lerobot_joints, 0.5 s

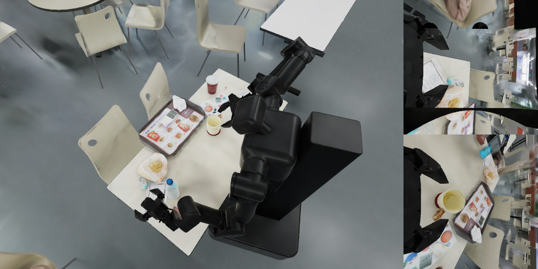R joints -55 -124 115 -159 -56 1 -18, 241 -261 104, 64 30 -71, 42 -91 -1, 108. L joints 0 10 22 -133 -27 68 -63, 480 336 114, 78 -24 -59, -27 -96 2, 108. Camera 92 585 1312, 15 -50 -85, -96 -29 0
{"right_j1.pos": -54.8, "right_j2.pos": -124.4, "right_j3.pos": 115.0, "right_j4.pos": -159.0, "right_j5.pos": -55.7, "right_j6.pos": 1.5, "right_j7.pos": -17.9, "right_grip.pos": 100, "left_j1.pos": -0.2, "left_j2.pos": 9.7, "left_j3.pos": 21.6, "left_j4.pos": -132.8, "left_j5.pos": -26.9, "left_j6.pos": 68.1, "left_j7.pos": -62.6, "left_grip.pos": 100}

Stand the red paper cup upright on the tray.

{"right_j1.pos": -50.2, "right_j2.pos": -128.6, "right_j3.pos": 113.1, "right_j4.pos": -160.7, "right_j5.pos": -54.2, "right_j6.pos": -1.7, "right_j7.pos": -16.0, "right_grip.pos": 100, "left_j1.pos": -0.2, "left_j2.pos": 9.7, "left_j3.pos": 21.6, "left_j4.pos": -132.8, "left_j5.pos": -26.9, "left_j6.pos": 68.1, "left_j7.pos": -62.6, "left_grip.pos": 100}
